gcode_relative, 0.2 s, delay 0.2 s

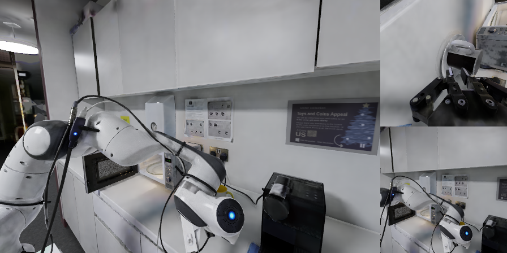R 489 -399 87, 56 55 -62, 37 49 78, 24. Camera -13 -704 541, 80 58 -13, 58 -81 -2

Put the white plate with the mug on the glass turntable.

G91 G1 X-0.3 Y-0.2 Z-8.3 A1.4 B-0.8 C0.0 S24.7
